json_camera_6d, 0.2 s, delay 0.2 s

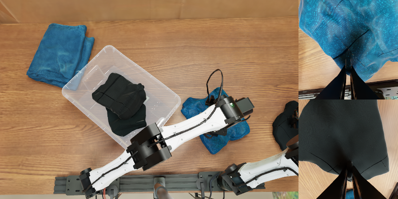R 572 103 855, -3 35 94, -8 93 -35, 9. L 222 115 835, -1 33 94, 98 21 -7, 9. Camera 898, 0 -33 -94
{"right": {"position": [0.572, 0.103, 0.855], "rotation": [0.996, 0.088, -0.003, -0.083, 0.932, -0.352], "gripper": 0.009}, "left": {"position": [0.222, 0.115, 0.835], "rotation": [0.216, -0.920, 0.326, 0.976, 0.206, -0.066], "gripper": 0.009}}

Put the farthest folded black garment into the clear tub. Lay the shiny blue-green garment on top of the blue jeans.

{"right": {"position": [0.571, 0.083, 0.822], "rotation": [0.998, 0.068, -0.006, -0.066, 0.937, -0.342], "gripper": 0.000}, "left": {"position": [0.226, 0.089, 0.768], "rotation": [0.220, -0.944, 0.245, 0.968, 0.179, -0.178], "gripper": 0.000}}
